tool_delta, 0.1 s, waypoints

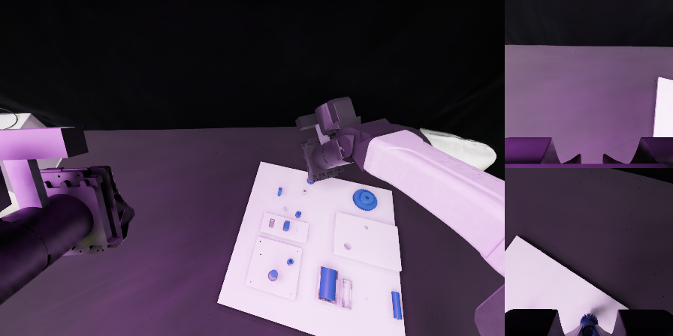R 164 499 289, -14 89 43, 96 1 29, 13. L -205 315 116, -4 67 74, 100 0 5, 25. Camera 547, 0 84 54, 100 0 0

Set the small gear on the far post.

R498500504500500500487 L500500500500501500499
